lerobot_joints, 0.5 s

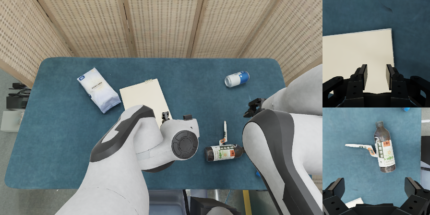R joints 0 -41 0 -153 0 113 45, 331 -249 306, 1 0 -100, -100 0 -1, 85. L joints 28 -15 -67 -158 23 162 -34, 368 13 129, 38 14 -91, -87 -27 -40, 29. Camera 170 19 846, 37 3 -93, 9 -100 1
{"right_j1.pos": 0.3, "right_j2.pos": -41.3, "right_j3.pos": -0.1, "right_j4.pos": -153.0, "right_j5.pos": -0.2, "right_j6.pos": 112.5, "right_j7.pos": 45.2, "right_grip.pos": 100, "left_j1.pos": 27.7, "left_j2.pos": -15.0, "left_j3.pos": -67.3, "left_j4.pos": -157.8, "left_j5.pos": 23.1, "left_j6.pos": 162.2, "left_j7.pos": -34.4, "left_grip.pos": 34}

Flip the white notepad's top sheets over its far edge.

{"right_j1.pos": 0.3, "right_j2.pos": -41.3, "right_j3.pos": -0.1, "right_j4.pos": -153.0, "right_j5.pos": -0.2, "right_j6.pos": 112.5, "right_j7.pos": 45.2, "right_grip.pos": 100, "left_j1.pos": 65.5, "left_j2.pos": -34.7, "left_j3.pos": -116.2, "left_j4.pos": -150.4, "left_j5.pos": 22.7, "left_j6.pos": 172.7, "left_j7.pos": -61.5, "left_grip.pos": 30}
